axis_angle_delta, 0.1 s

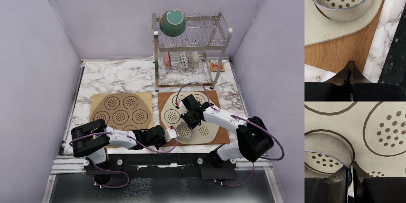R 196 -183 44, 19 13 -97, 66 -75 3, 5. L 112 -38 31, 23 -73 -65, -95 -30 0, 0. Camera -165 40 972, 50 0 -87, -1 -100 0

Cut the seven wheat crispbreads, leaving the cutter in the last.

right position: -2.6 -2.2 -1.5; rotation: -0.38 0.32 -0.87 13.9; gripper: 0.0
left position: -0.7 2.0 -2.1; rotation: 0.95 0.30 -0.01 5.3
